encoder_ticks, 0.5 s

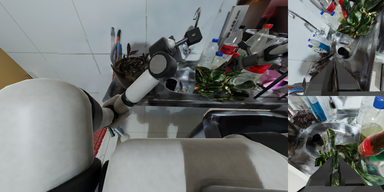R joints 40 115 69 -85 96 54 -38, 563 -438 165, 64 36 -67, 30 -93 -22, 11. L joints -28 7 -47 -145 -80 73 -89, 483 -93 256, 64 -59 -49, -74 -30 -61, 3. Torso joints 671. Base. Camera 63 59 421, 70 0 -71, 0 -100 1
2508,3361,2833,1084,3144,2657,1620,11,1726,2124,1513,397,1135,2878,1030,3,671,0,0,2048

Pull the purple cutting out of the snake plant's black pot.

2495,3374,2838,1085,3167,2688,1636,0,1726,2124,1513,397,1135,2878,1030,2,671,0,0,2048
